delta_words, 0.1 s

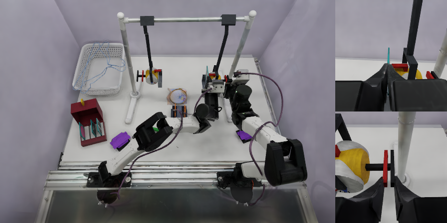R 298 761 590, 0 17 99, 100 -3 0, 17. L 190 698 576, -1 -33 94, 100 -7 -2, 2. Camera 956, 0 87 50, 100 0 0

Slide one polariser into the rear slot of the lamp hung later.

R right 0 tipaway 0 close 17 L right 5 down 27 away 1 tipnear 2 tipleft 2 close 2
